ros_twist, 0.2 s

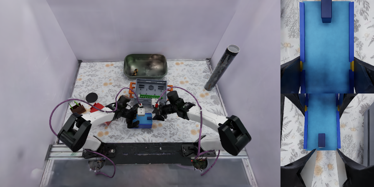R 194 -34 101, 2 86 -52, 100 -3 0, 40. L 186 65 46, -1 -76 -65, -100 0 1, 82. Camera -196 38 975, 54 1 -84, 0 -100 -1

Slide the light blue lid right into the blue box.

right_twist: {linear: {x: 0.000, y: -0.042, z: 0.012}, angular: {x: -0.02, y: 0.04, z: -0.01}}
right_gripper: {position: 0.040}
left_twist: {linear: {x: 0.001, y: 0.002, z: 0.000}, angular: {x: 0.00, y: 0.00, z: 0.00}}
left_gripper: {position: 0.060}
